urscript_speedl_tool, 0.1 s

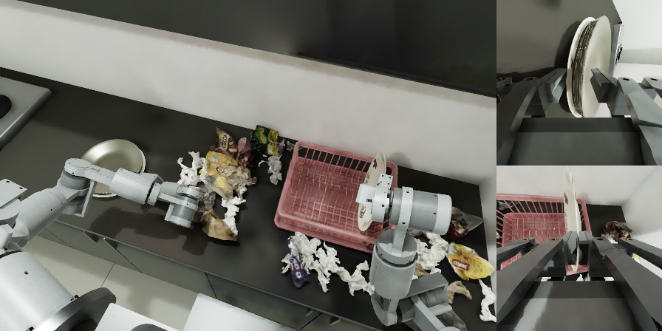R 352 711 383, 41 78 47, 88 -20 -43, 2. L -428 938 555, -76 50 40, -44 -86 25, 39. Camera 981, 0 83 56, 100 0 0

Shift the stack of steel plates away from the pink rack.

speedl(in_tool([-0.035, -0.034, 0.035, 0.00, 0.00, 0.00]), a=5) # right
rq_move(255) # right
speedl(in_tool([0.021, -0.014, -0.035, 0.00, 0.00, 0.00]), a=5) # left
rq_move(109) # left
